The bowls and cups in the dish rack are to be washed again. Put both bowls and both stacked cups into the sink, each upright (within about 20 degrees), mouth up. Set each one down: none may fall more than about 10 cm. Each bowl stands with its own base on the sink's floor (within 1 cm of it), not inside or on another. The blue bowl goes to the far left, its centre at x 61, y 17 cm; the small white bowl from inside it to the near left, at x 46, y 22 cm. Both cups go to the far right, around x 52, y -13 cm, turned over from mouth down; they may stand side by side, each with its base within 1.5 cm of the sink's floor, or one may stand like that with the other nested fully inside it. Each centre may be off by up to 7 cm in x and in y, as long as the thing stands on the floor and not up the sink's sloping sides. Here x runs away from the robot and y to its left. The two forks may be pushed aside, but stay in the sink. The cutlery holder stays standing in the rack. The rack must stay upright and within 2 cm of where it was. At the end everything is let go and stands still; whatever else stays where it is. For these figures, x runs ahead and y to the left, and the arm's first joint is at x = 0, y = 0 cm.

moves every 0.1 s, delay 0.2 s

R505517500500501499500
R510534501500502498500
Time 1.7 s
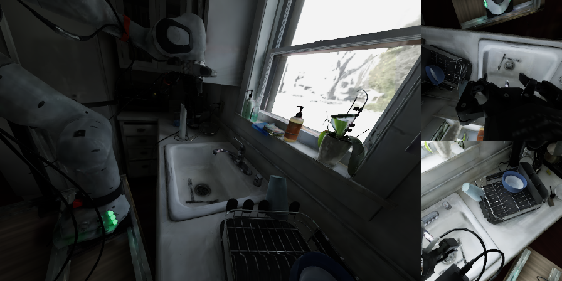C526 R488550385508599490458512590088e383480324

R518562501499503496500
R524583500499505494500
R528598499498506493460
R529604498497507492460
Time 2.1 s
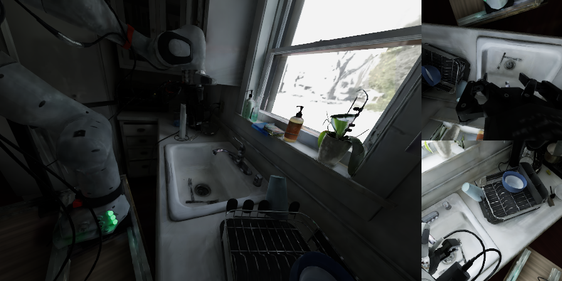C526 R491560386510599491459512590088e385479325

R529605498497507493460
R529605499498506493467
R529602501499506494477
R528600503500506495487
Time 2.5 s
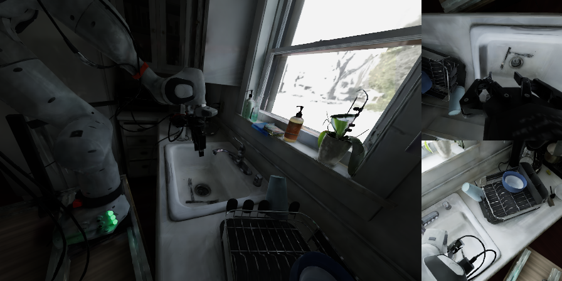C526 R498590386517598490465516592060e397474335

R523589505501505497500
R520578508503505499500
R519568510504504500500
R521561511505504499500
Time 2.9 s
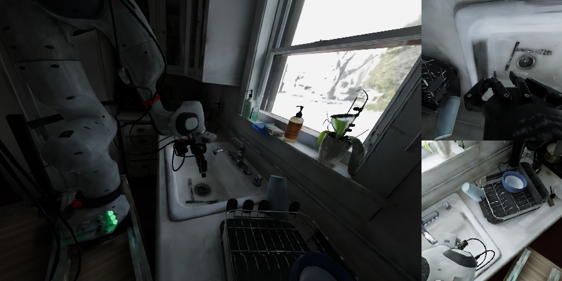C526 R505617384523596487470520593042e422472348

R521561511506504499500
R520564510508505500500
R517566513509506501500
R514568518509507502500
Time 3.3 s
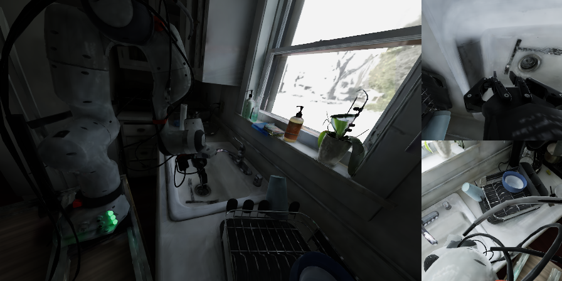C526 R507634386524597491472516595042e446479352

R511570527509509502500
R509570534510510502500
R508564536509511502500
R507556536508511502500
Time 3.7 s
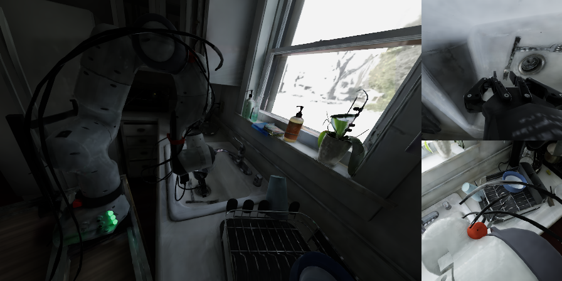C526 R509652389522597497479508597042e466491357

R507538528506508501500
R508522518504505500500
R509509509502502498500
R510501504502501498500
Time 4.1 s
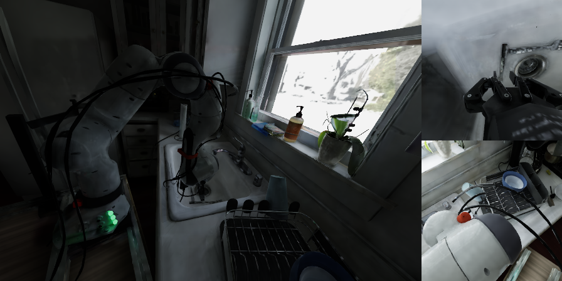C526 R508667397519598501487502599042e478503361

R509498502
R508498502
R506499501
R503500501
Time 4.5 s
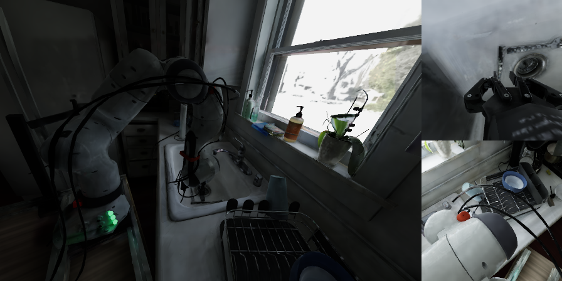C526 R509669399519598502488500599042e479506361

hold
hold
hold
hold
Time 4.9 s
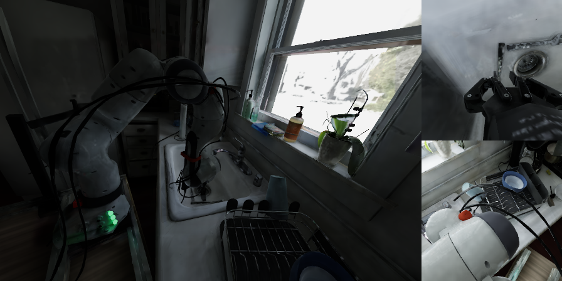C526 R511668399520598503489499599042e480506361

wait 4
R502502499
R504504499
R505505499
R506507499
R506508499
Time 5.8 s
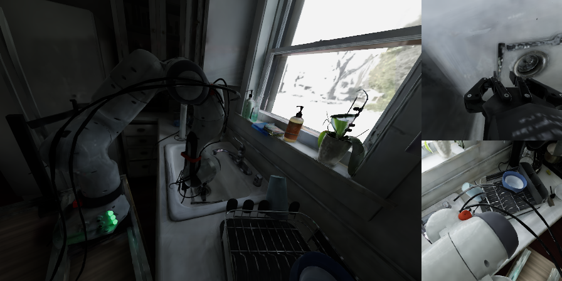C526 R511669399520598503489500599042e480507361

R506507499
R506508499
R506508498
R505508498
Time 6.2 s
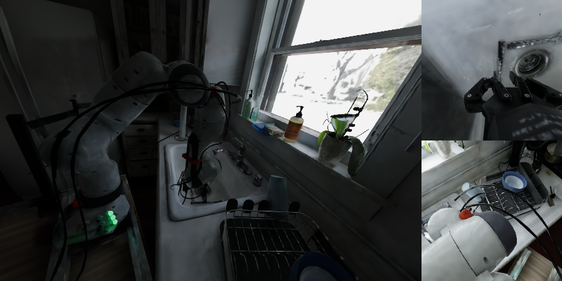C526 R512671399521598503489500599042e481508361

R505508498499498500500
R506509498
R505508498
R505509498
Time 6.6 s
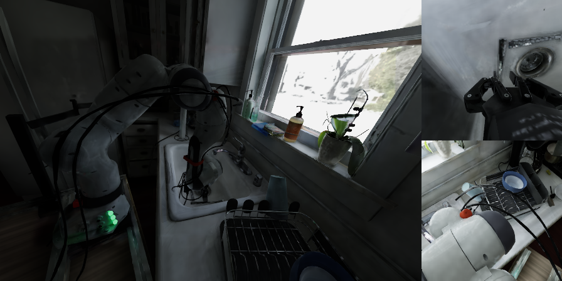C526 R514673399521598503490500599042e483510361

R505509498
R504509498
R504509498
R503510498
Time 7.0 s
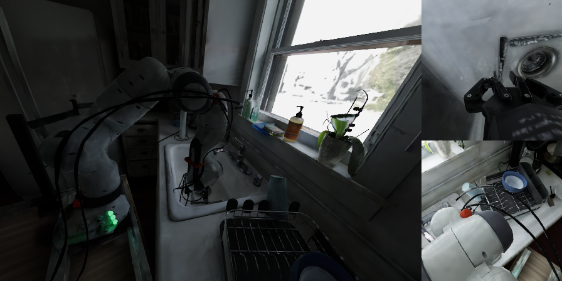C526 R515675399521598502489500599042e484513361

R502509498
R501508499
R501507499
R501506500
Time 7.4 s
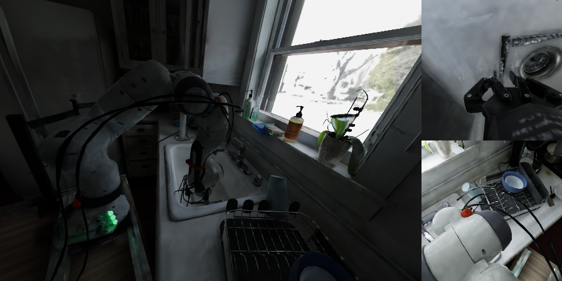C526 R516678399521598502488500599042e485515361

R501506500
R500506500
R500506500
R500500500
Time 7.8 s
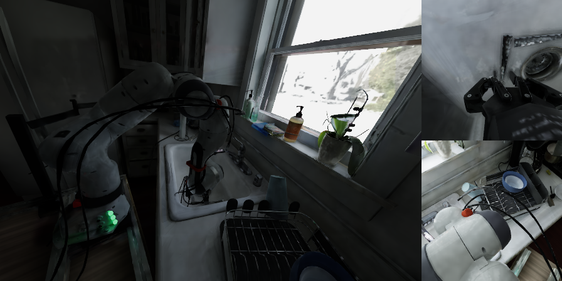C526 R516679399521598502488501599042e486516361

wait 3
R500499500
R500497500
R499497500500500500460
R499497500500500500460
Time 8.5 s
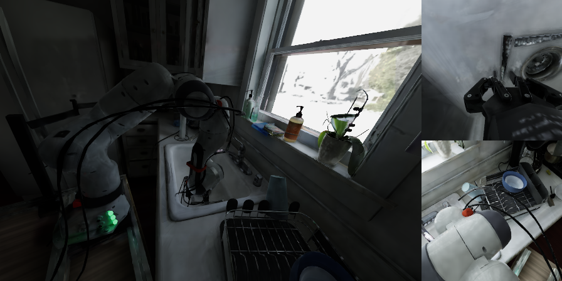C526 R516679399521598502488500599042e486516360

R499498500500500500460
R498498499500500500470
R498499499500500500480
R498499499500500500489
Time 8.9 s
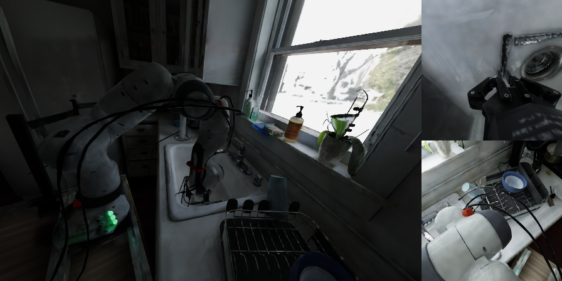C526 R517679399521598502488500599015e486516360

R498499498499500500490
R498499498499500500490
R498499498
R498499499
R498499499
R498499499
R498499499
R499499499
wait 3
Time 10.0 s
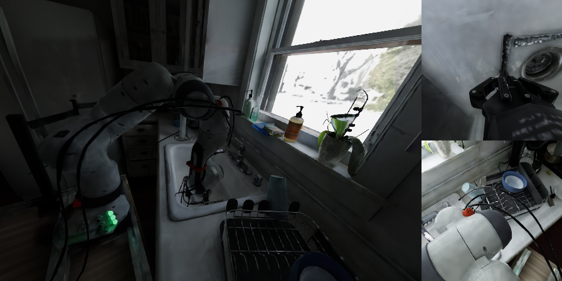C526 R516679399521598502488500599011e486516360

hold
hold
R500493500500497500490
R500487501500495501490
R497483502501487501490
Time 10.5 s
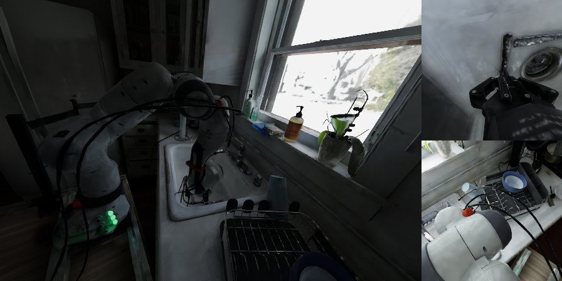C526 R516679399521598502488501599011e486516360

R495481504501479501490
R492484505501473501490
R491489505501469500490
R490495505501468500490
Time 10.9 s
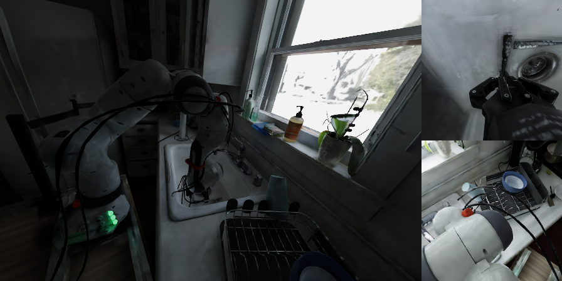C526 R515676400520598504476501597011e485514360

R490499506502468500490
R493506505502477501490
R498513505502485501490
R501513505503492501490
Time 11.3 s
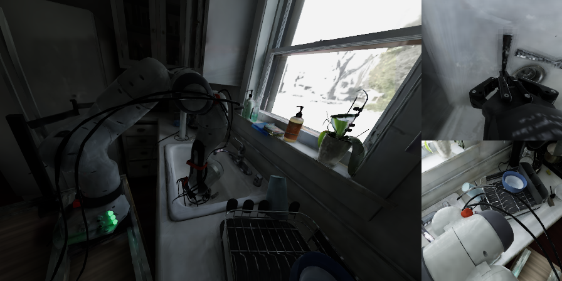C526 R511675400519598508449503586011e484513360

R502512506503495502490
R504510506503497501490
R506507505503497501490
R506506505503498501490
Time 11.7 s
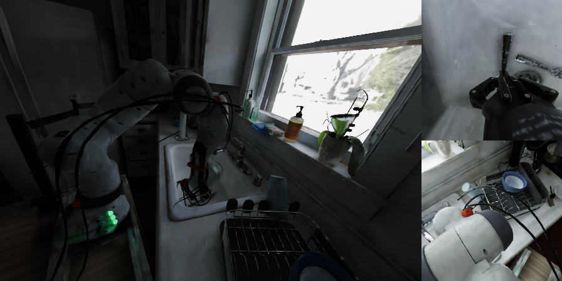C526 R510676400517598509443503582011e485514360

R506505505503498501490
R504505505503498501490
R502504504503499501490
R500503502
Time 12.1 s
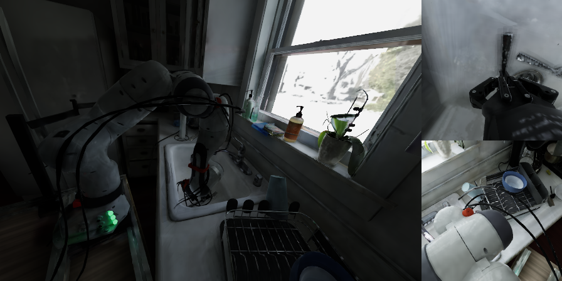C526 R511677401518598510441502581011e486515360

R499501501
hold
R499498501
R499498501
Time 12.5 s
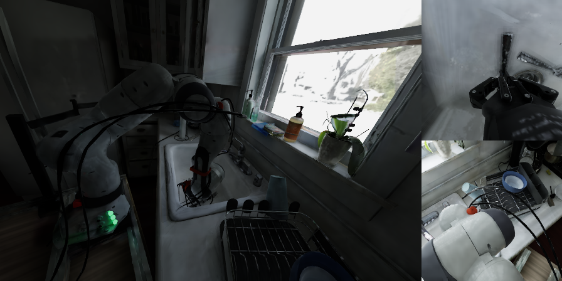C526 R511678401516598512440500580011e487517358

R500498501
hold
R500498499
R500498499
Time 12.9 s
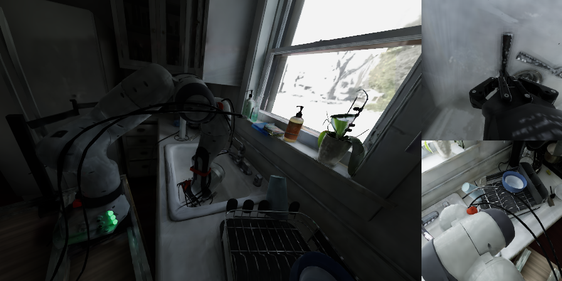C526 R511678402516598513441499580011e487517358

R500498499
R500498499
R500498499
R500498499
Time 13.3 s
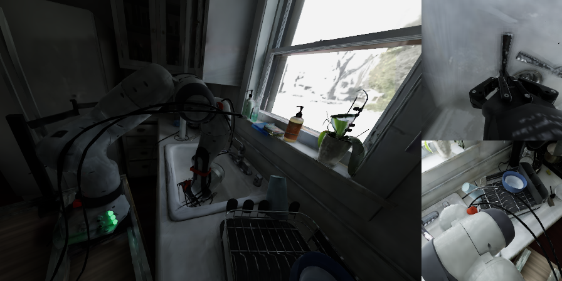C526 R511678402516598513441499581011e487517358

R500498499
R500498499
R500499498
R500499498
R500500497
R499500497
R499500497
R499500498
hold
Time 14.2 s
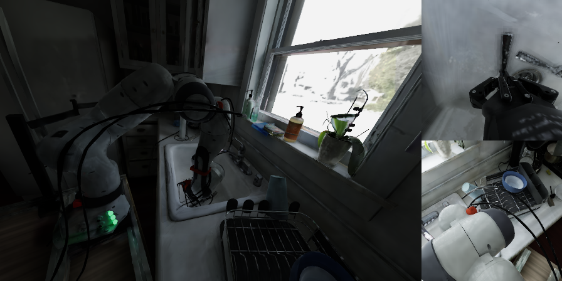C526 R511678402517598513441499581011e487517358

hold
hold
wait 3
R500500500500500500514
R500500500500500500512
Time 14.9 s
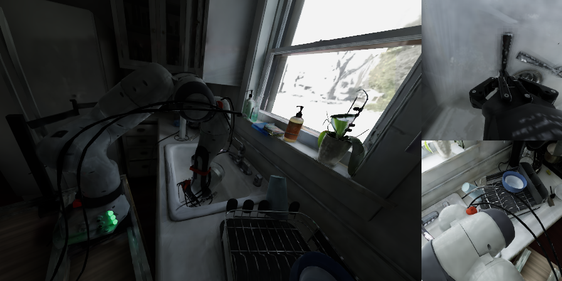C526 R511678402517598512441500581011e487517358

R500486499500500500512
R499472498
R503447490498498497500
R507426483496497494500
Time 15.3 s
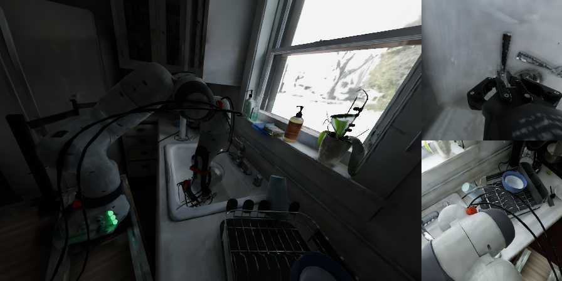C526 R511677401517598512441500581023e486515358

R516410474493494490500
R523401468490493486500
R526405466489492485500
R526413467489491486500
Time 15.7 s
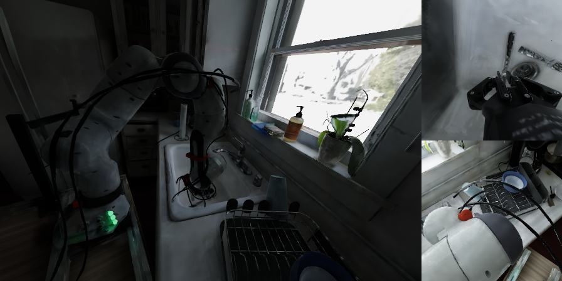C526 R516659396523597508440508579023e475501360

R523428469489492489540
R522442469488492492540
R522454472488493496540
R523461475488493499540
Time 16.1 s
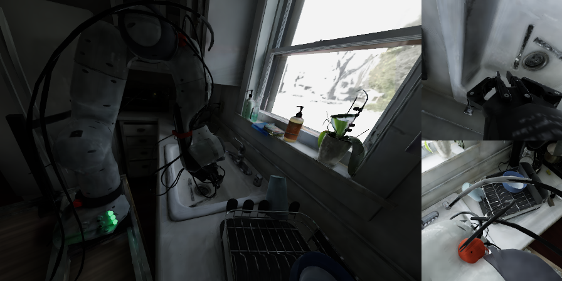C526 R526634389538593501438525574030e456484358

R525467479488493502540
R527471481488493504535
R529471486491493507525
R532470489493492508516
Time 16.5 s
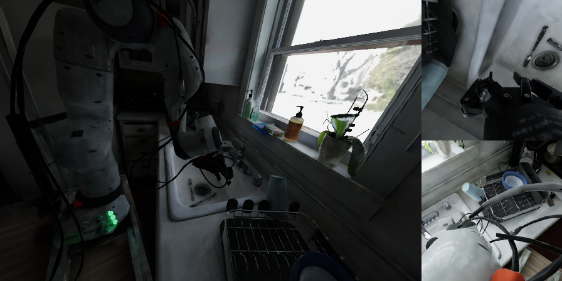C526 R534621382540591493436534569067e446478353

R537466492497491508507
R541463495500490508500
R543459497504489508500
R544456500507488508500
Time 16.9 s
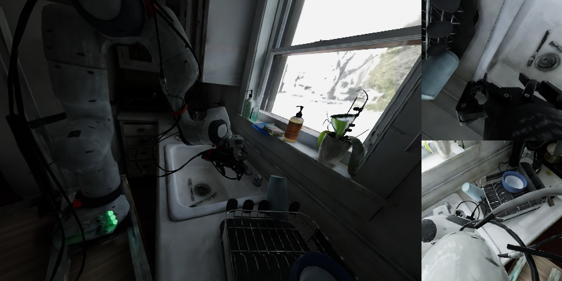C526 R542612380535593490431532564087e442476351

R546451502511486508500
R549447504514485508500
R551442502519484506500
R553440499522483504500
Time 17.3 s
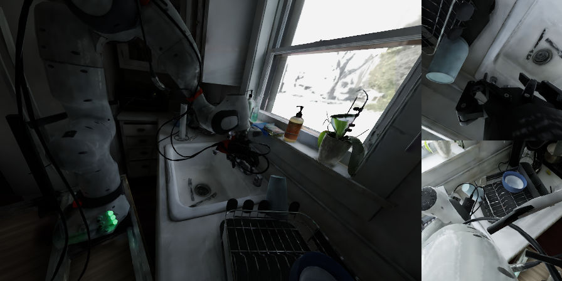C526 R552598379528596501423521561087e439475349

R547446489526482500500
R542454481528482496500
R531469471529484490500
R523480463529486486500
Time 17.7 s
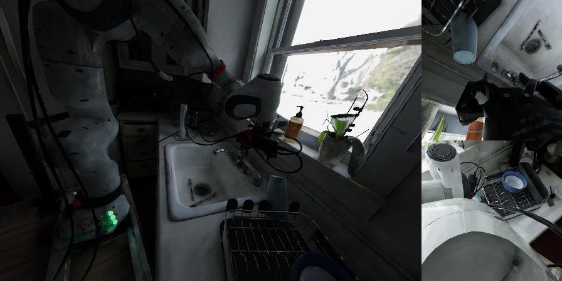C526 R563580378522594526416505553087e440475347

R518491458529487482500
R515496456528488480500
R519505459528487476500
R524511462528486473500
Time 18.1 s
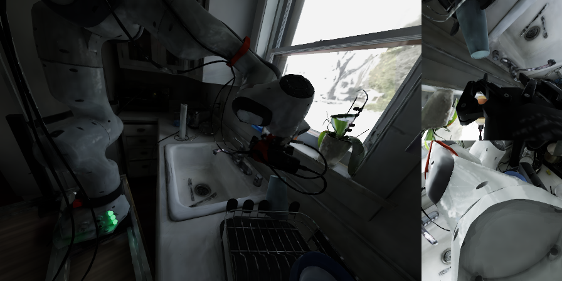C526 R567572368526578556410499543087e441475342

R530516472524486474500
R536519480519487476500
R535515488511491483500
R531511493505495488500
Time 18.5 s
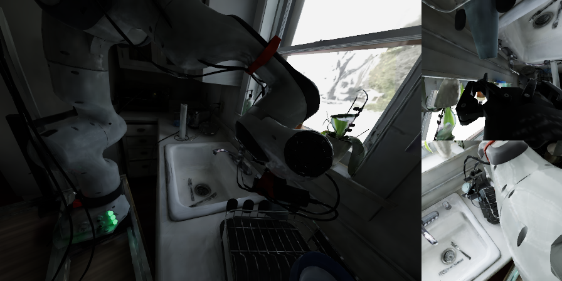C526 R568572359531553579406507532087e447478337

R525506494502498492500
R520501494501499493500
R518500494501500494500
R516502494501500494500
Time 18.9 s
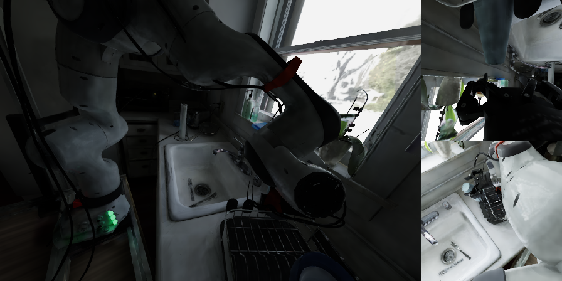C526 R572575358530545584405513528087e455482334

R514504494501500496500
R509506495
R506505496
R503502498
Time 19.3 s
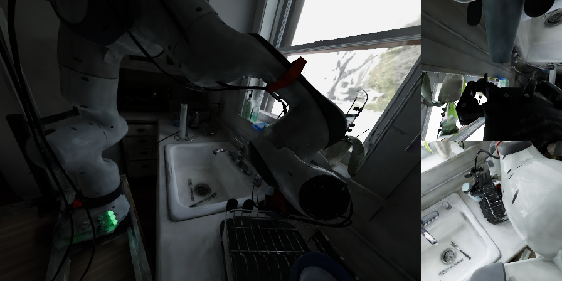C526 R575575357532543584405517528087e457483334

hold
R499497501
R498497501
R497498501
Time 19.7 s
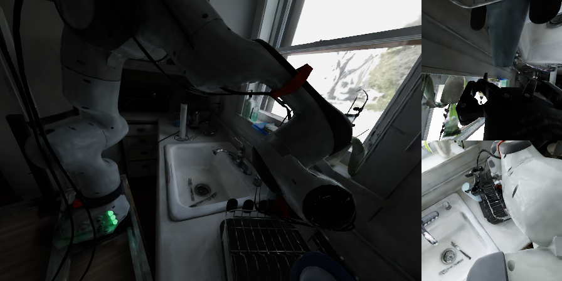C526 R577576356532542585405517527087e459484333

R497498501
R497498501
R497498501
R497498500
R497499500
R497499501
R497500501
R496501501
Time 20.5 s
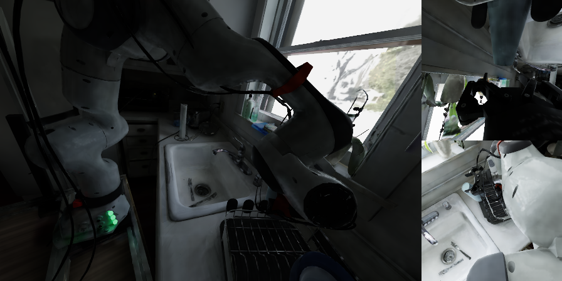C526 R577575356532542585405518527087e459484333

R497501500
R498501500
hold
hold
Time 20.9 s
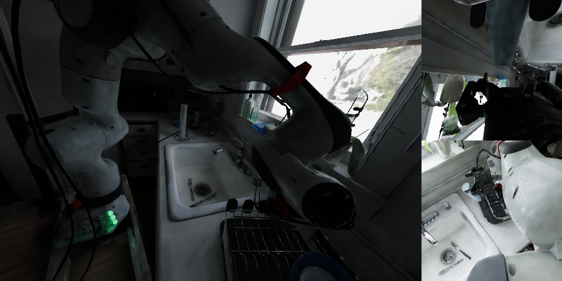C526 R576575357532542585405517527087e458484333

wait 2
R504516499504496501500
R507530498509492501500
R509543496512487503500
R515552493514484503500
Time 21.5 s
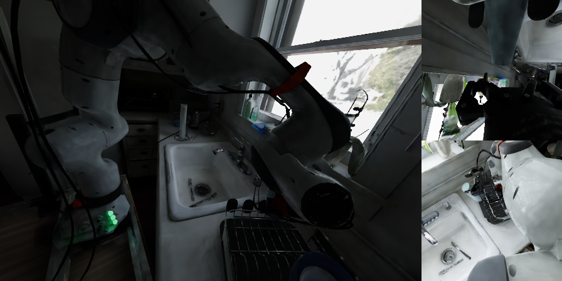C526 R575576357531541586405516527087e460485333

R517547492512485502500
R516540493509486501500
R513526495505489499500
R511514496502492498500
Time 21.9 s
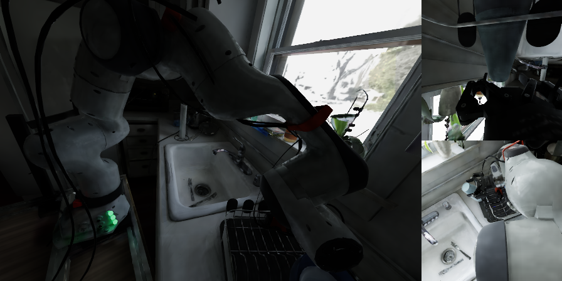C526 R576586357520531593402507519087e471494328

R508506497500494497500
R506503497499495497500
R504503497499496497500
R503505497500496498500
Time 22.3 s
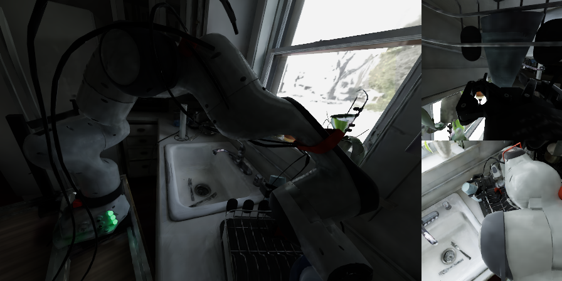C526 R578590356515528595401506514087e477501326

R502506497500497498460
R502506498500498499460
R501505499500499499460
R501502500500499499460
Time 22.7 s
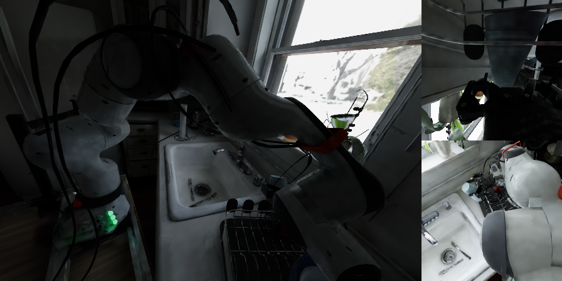C526 R578591356513528595401507512080e477502325

R501500501500500499460
R501500501500500499460
R501500501500501499460
hold
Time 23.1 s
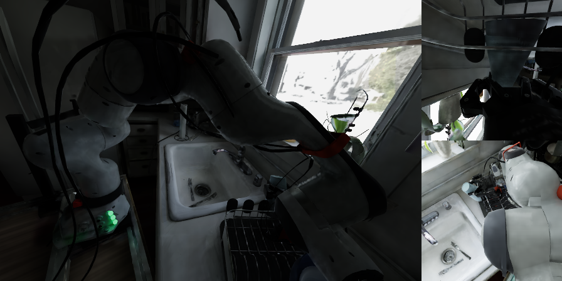C526 R578592356512527595401507510064e478504324

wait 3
R502493505500504498490
R502486509500507496490
R503470518500513493490
R501453527500518491490
R497435535501519491490
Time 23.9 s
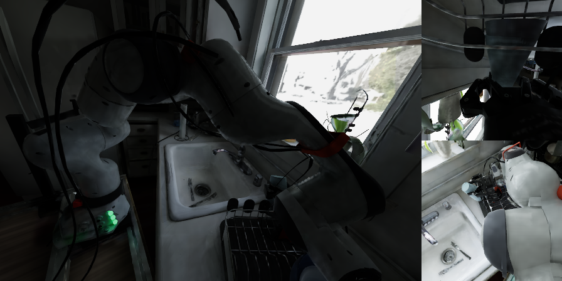C526 R579591356514527595401510512064e477502325

R491424538500519492490
R485431532499515496490
R482442525500510499490
R481464514500507501490
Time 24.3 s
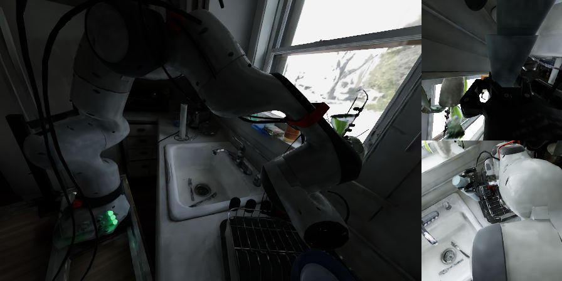C526 R584576366531524592406520527064e469492330

R485482505502506503490
R489494500502505505490
R492498499503504505490
R493498499503504505490
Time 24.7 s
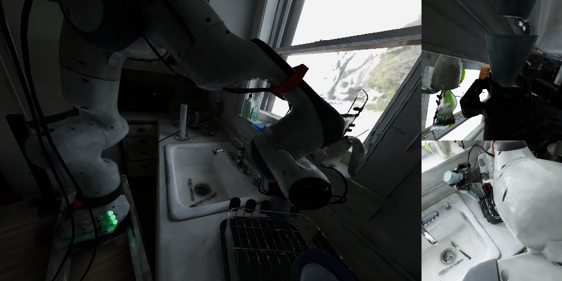C526 R581565371536524590408525530064e459484334

R494496499503504504490
R495495499502503504490
R496495499501502503490
R497495499
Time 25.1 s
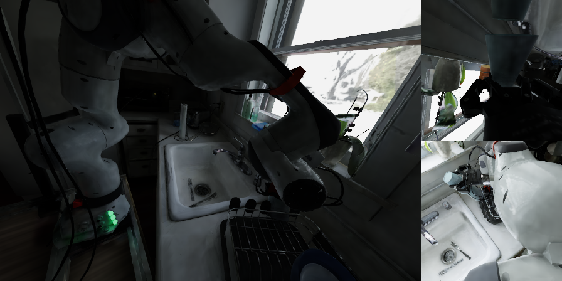C526 R580565371537524590408522532064e458484335

R498497499
hold
hold
R502502501
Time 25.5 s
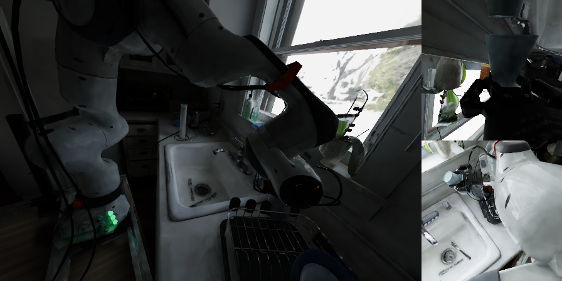C526 R579564371538524589408520534064e456482335

R502502501
R502502500
R502502500
R502502499
